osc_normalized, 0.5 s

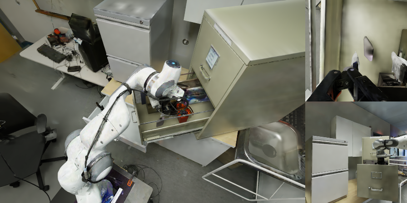R 536 -156 327, -13 4 -99, 68 74 -6, 52. Camera 102 -346 1116, 49 28 -82, 50 -87 0

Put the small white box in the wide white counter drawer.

[0.004, -0.052, -0.069, 0.004, 0.022, -0.046, -0.31]
